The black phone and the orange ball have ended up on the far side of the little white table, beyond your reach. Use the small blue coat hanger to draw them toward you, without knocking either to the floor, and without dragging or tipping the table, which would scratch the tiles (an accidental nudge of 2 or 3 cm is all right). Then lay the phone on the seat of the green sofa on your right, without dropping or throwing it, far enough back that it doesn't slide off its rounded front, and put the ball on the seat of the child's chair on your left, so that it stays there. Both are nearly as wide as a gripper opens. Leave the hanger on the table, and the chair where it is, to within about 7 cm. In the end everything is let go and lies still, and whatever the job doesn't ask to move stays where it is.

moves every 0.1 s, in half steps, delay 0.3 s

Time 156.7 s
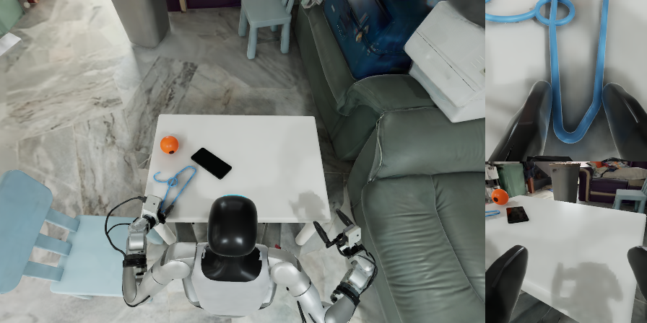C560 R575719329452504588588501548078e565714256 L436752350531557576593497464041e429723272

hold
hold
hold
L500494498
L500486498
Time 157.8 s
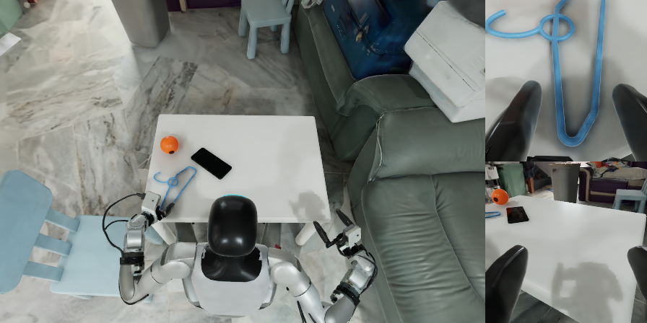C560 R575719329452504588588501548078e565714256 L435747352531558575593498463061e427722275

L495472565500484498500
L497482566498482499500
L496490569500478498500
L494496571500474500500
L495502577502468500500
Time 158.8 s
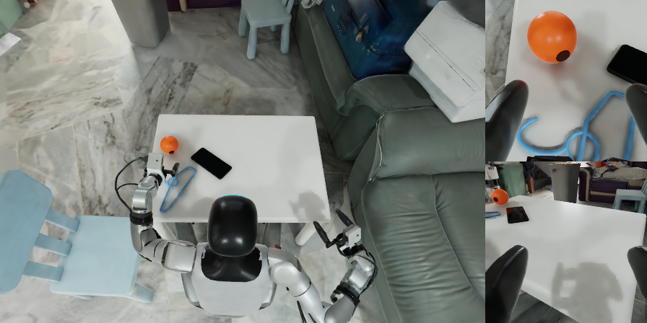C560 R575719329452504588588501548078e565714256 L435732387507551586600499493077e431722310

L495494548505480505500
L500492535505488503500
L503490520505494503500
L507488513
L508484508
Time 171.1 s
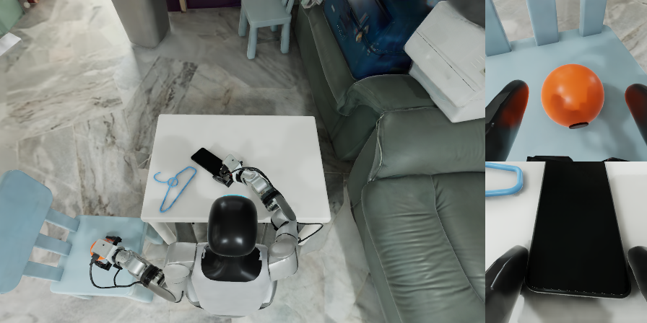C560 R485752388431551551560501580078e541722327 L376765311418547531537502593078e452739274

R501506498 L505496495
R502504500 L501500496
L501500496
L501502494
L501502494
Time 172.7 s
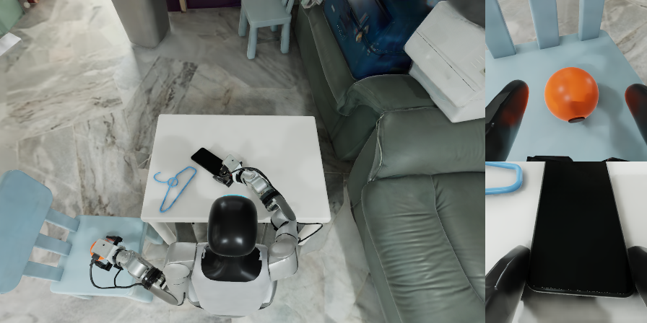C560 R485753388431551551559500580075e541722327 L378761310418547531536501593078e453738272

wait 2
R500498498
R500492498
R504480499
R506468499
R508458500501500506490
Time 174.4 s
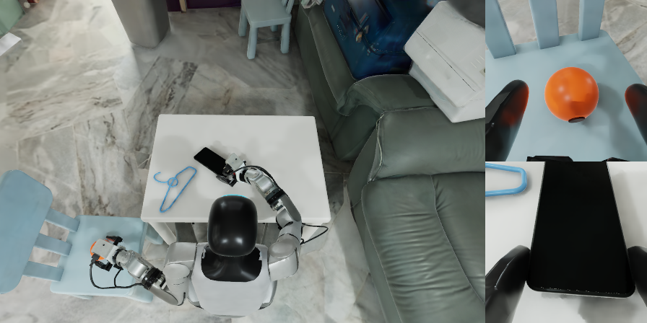C560 R488748386432553550560501580075e545720327 L378761310418547531536501593078e453738272

R495482505
R497488503
R500496500
hold
hold
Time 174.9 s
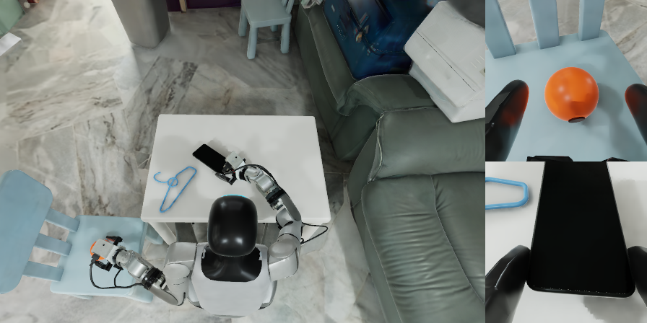C560 R487745387430550551560501580075e545720327 L378761310418547531536501593078e453738272

hold
hold
R509498502500506500490
R519496504502510500490
R544492510502524500490
R561490514502532501490
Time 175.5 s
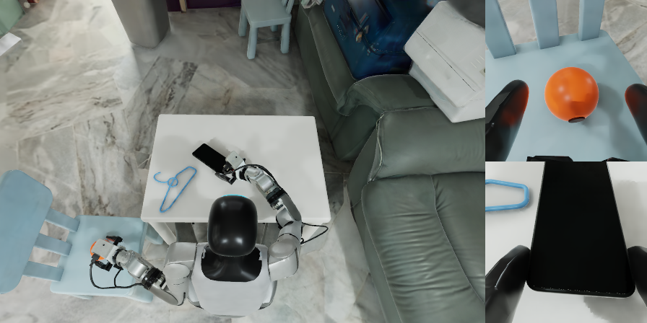C560 R487744387430549552560501580075e545720327 L378761310418547531536501593078e453738272

R582482518503546503490
R595476521505552503490
R607472520505558503490
R611472519505560503490
R615476510504560501490
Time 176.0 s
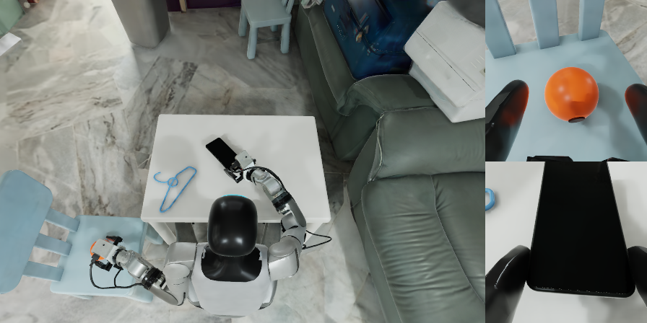C560 R500742390443547568577500564075e550723323 L378761310418547531536501593078e453738272

R618478503504560501490
R618480495506560501490
R619482489506560501490
R621484482506558499490
R622486476503558497490
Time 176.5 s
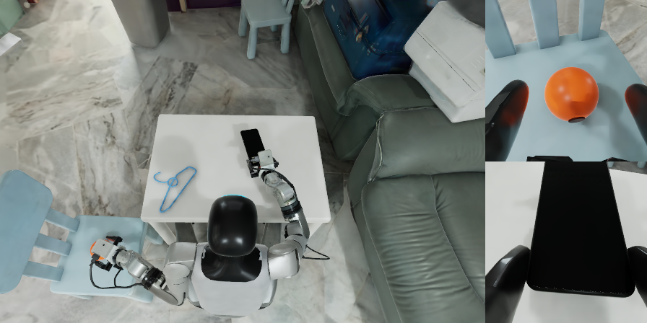C560 R527736393483543589598499519075e553728316 L378761310418547531536501593078e453738272

R621490465503554497490
R621492453501552498490
R623494438501546496490
R623494430501544496490
R622496424503542495490
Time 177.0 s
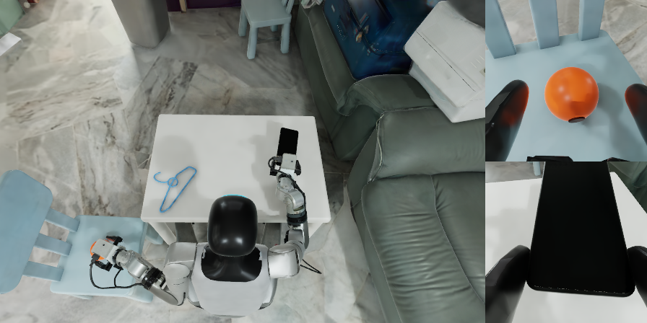C560 R552733388520539590598499479075e554732311 L378761310418547531536501593078e453738272

R621494422503540495490
R623494420503540495490
R623492420503540495490
R620494416501542496490
R617496413499542496490
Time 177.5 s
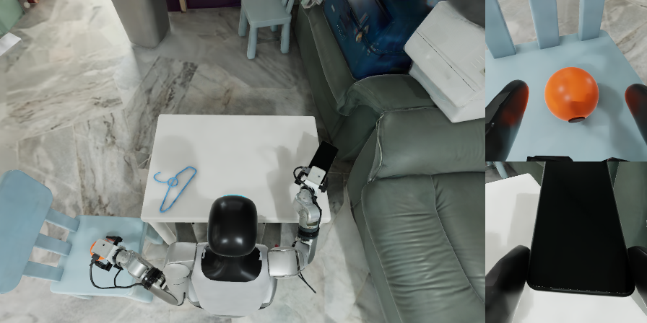C560 R579731372549537579585499447075e558734301 L378761310418547531536501593078e453738272

R613498406497542497490
R612502400494542499490
R612502398494540501490
R611504396492540502490
R611508394491538504490
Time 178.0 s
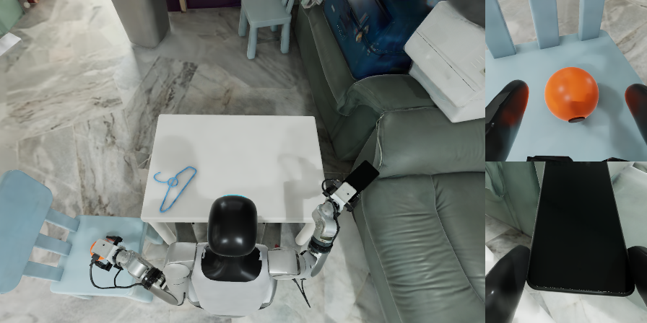C560 R605730353572534560564500423075e562733292 L378761310418547531536501593078e453738272

R611508394491538504490
R609508394491538504490
R607510395491536506490
R596510401489530507490
R587510406489528505490
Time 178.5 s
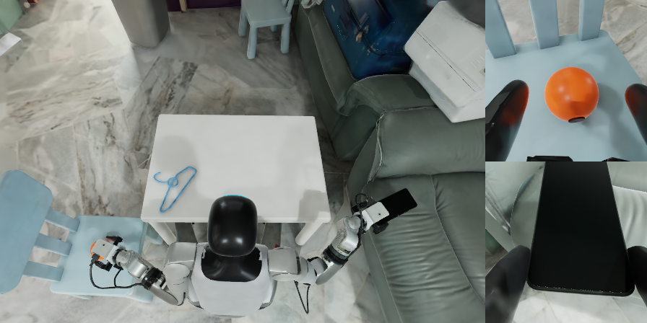C560 R628730332584539537539502408075e567729286 L378761310418547531536501593078e453738272

R576510414489524505490
R569508418489520505490
R562506424488516503490
R555506428490514502490
R546504440490512500490
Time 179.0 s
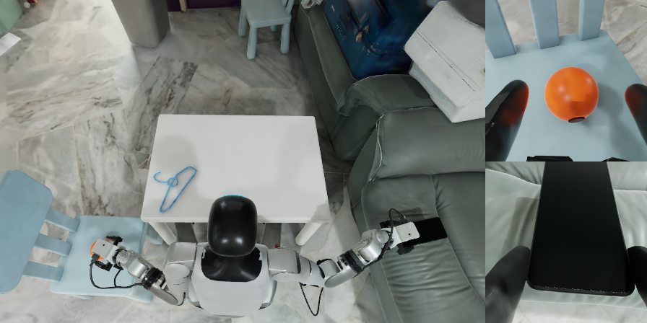C560 R647733314587546518519503402075e573722283 L378761310418547531536501593078e453738272

R537500448490510500490
R528496461487506499490
R519494469487504497490
R513492478486502495490
R508488484486500495490
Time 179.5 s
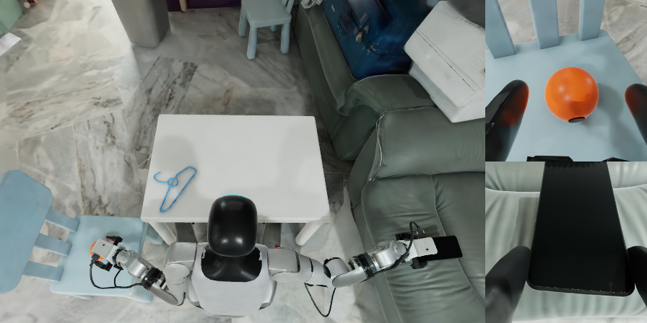C560 R657735303586550510510504401075e576715283 L378761310418547531536501593078e453738272

R507484488486498495490
R506482488486498495490
R505484486486500495490
R505486486486500495490
R504488493491500496490
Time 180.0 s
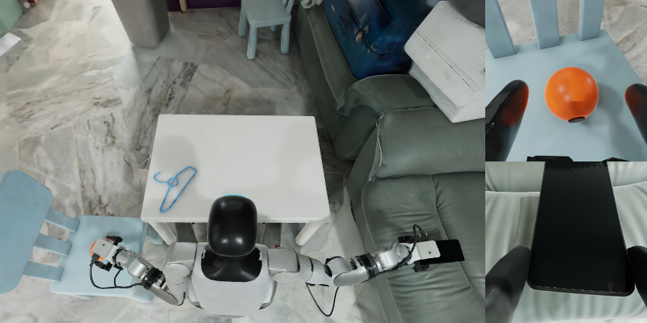C560 R658736302586550509508504400075e577713283 L378761310418547531536501593078e453738272

R503494495493500497490
R501496498
hold
hold
hold
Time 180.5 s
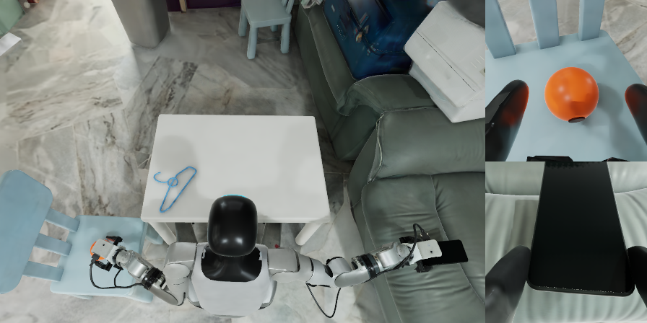C560 R658734300587549507509499400075e577712283 L378761310418547531536501593078e453738272

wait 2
R502506500
R502512500
R506522499
R506528501
R505538497
R508536498
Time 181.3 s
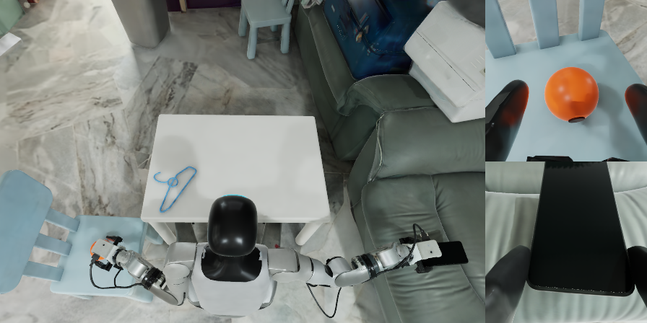C560 R659735300587548506508498400075e577712283 L378761310418547531536501593078e453738272

R503536497502500500490
R503532497
R504520501
R502522500
R500514498
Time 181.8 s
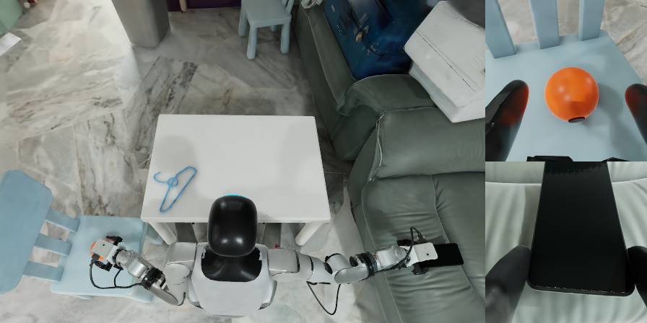C560 R660742300587548506508499400075e577713286 L378761310418547531536501593078e453738272

R500506502
R501502504
R499506502
R500504500
hold
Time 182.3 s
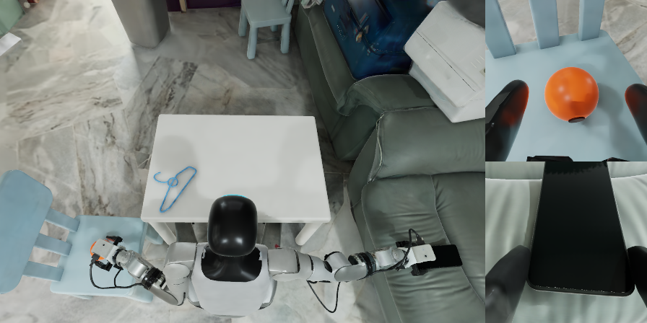C560 R660745299587548506508499400075e577713287 L378761310418547531536501593078e453738272

R499504502
hold
hold
hold
hold
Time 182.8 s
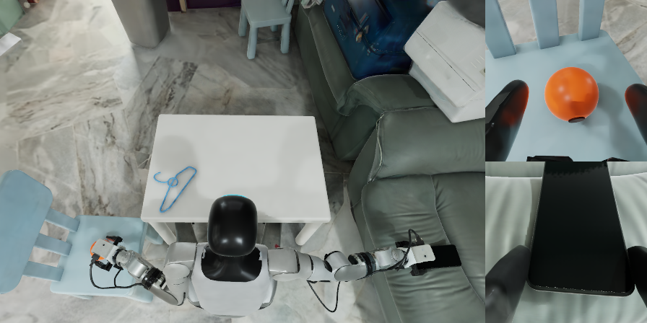C560 R660745299587548506508499400075e577713287 L378761310418547531536501593078e453738272

hold
hold
hold
hold
R500500500500500500514
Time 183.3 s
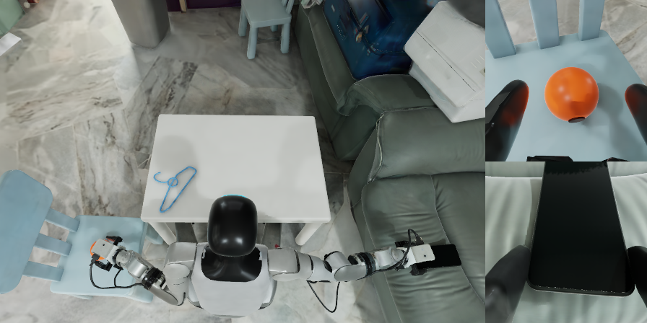C560 R660746300587548507508499400075e577713287 L378761310418547531536501593078e453738272

R500500500500500500505
hold
R498506499
R498506499
R498506499
R498504499
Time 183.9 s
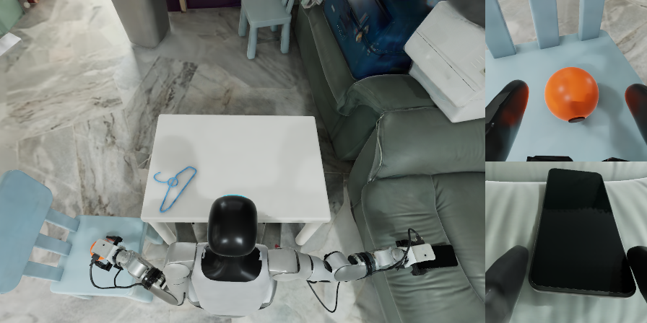C560 R661745300588547507508499400078e577713287 L378761310418547531536501593078e453738272

hold
hold
hold
hold
R500500500
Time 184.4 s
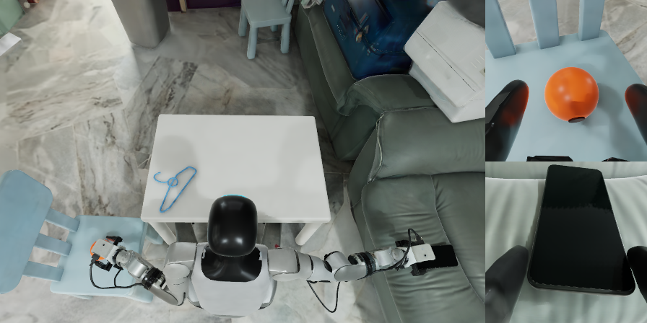C560 R660745300587548507508499400078e577713287 L378761310418547531536501593078e453738272

R500498500
R500494500
R500490500
R500484502
R500478502
R500472502
R502462501
R503452503
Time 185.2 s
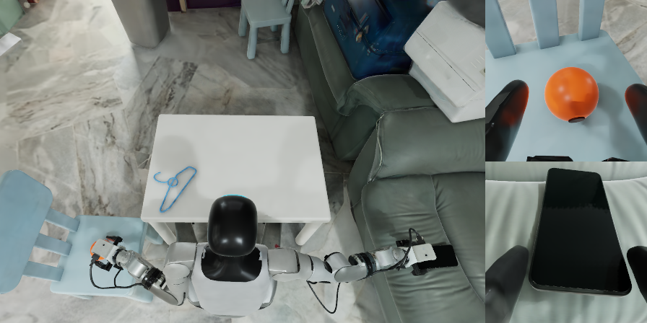C560 R660744300587548506508499400078e577713286 L378761310418547531536501593078e453738272

R501444504
R501444504
R499448502
R499460502
R500470502
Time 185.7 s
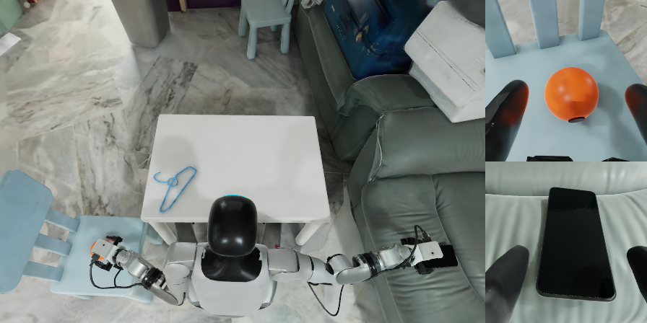C560 R661734300587548506508498400078e578710284 L378761310418547531536501593078e453738272

R500482502
R500490500
hold
hold
hold
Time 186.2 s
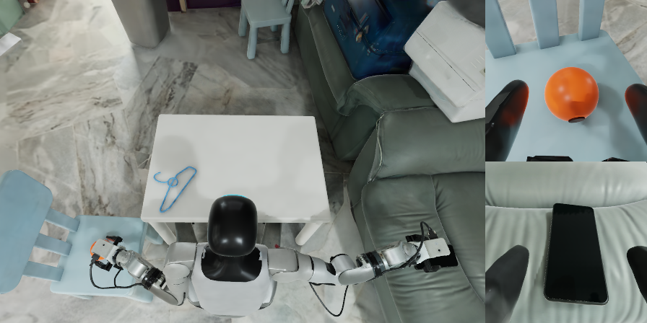C560 R661728300587548507508499400078e579707284 L378761310418547531536501593078e453738272

hold
hold
hold
hold
hold
